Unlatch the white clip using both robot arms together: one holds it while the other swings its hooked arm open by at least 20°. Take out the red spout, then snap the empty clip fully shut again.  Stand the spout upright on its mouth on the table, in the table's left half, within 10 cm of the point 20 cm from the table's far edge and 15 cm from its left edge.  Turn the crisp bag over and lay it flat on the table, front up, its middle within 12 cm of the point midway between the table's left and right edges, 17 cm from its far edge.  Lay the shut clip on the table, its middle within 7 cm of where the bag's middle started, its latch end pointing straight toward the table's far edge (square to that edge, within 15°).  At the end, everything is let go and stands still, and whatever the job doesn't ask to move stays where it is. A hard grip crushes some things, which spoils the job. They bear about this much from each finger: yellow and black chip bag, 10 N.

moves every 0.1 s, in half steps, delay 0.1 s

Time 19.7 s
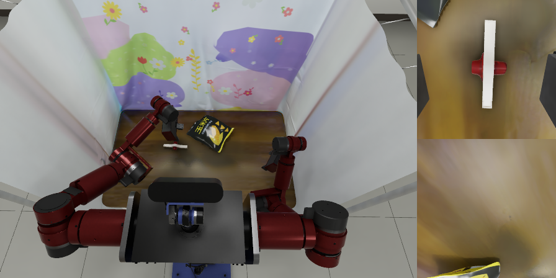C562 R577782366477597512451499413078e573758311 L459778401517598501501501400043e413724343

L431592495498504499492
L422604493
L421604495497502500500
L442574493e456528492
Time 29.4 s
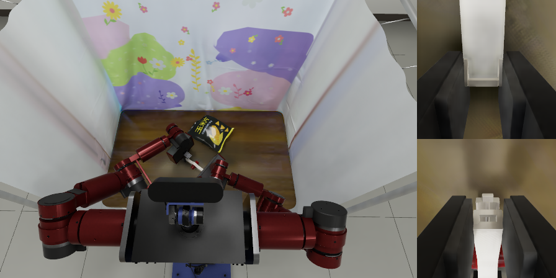C562 R497804360474595520439500421014e570754312 L470811381514598489439500421015e417734337

R487456510493500490490
R484456511493500490490
R483460512493500490490
R482462514493500492490
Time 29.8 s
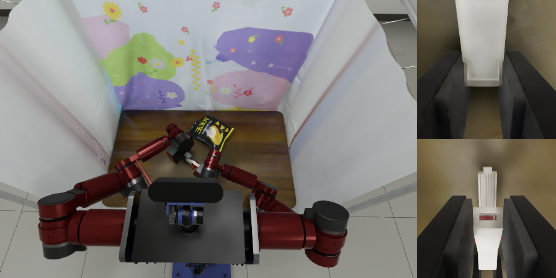C562 R495796362483598513439500421014e562746318 L470811381514598489439500421015e417734337

R484470511495500494490
R490478507
R494488505e498482516
R498496503e503488512
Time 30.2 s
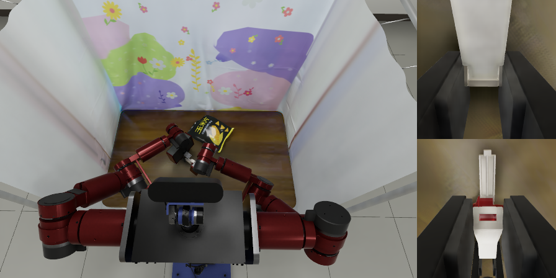C562 R492792363486598510439500421014e558740322 L470812381513599489439500421015e417734337

R500498503
hold
hold
L500500500500500500522
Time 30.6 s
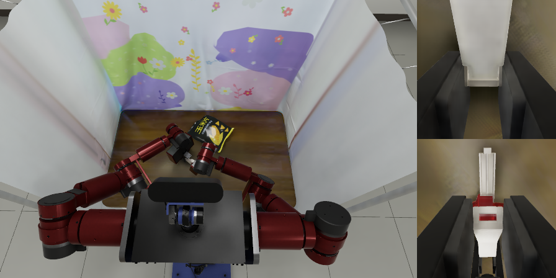C562 R492791364486598511439500421014e558739323 L470812381514599489439500421015e417734337

L500500500500500500522
L500500500500500500512
hold
hold
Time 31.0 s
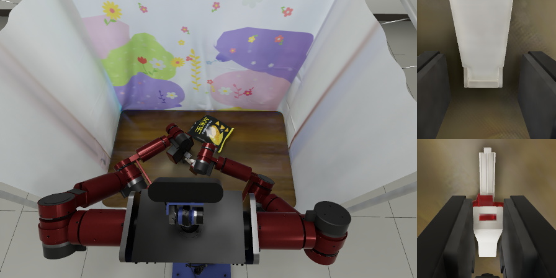C562 R492791364486598511439500421014e558739323 L470812381514599489439500421037e416735337

hold
L499498502503502500500
L498496503504504498500
L490488507515514497500
L483476509528524496500
L477482497538538496500
